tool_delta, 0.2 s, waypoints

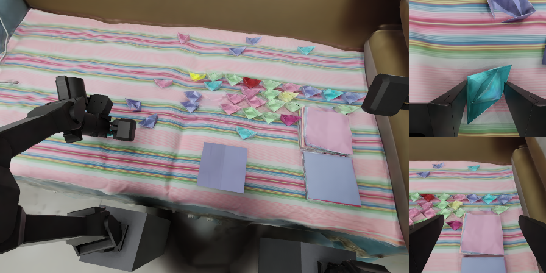R 368 312 239, 11 64 76, 99 2 -16, 86. L -286 574 295, 6 92 38, 99 -1 -14, 40. Camera 600, 0 91 42, 100 0 0

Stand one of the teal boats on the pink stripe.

R500500500 L500500501500500500515
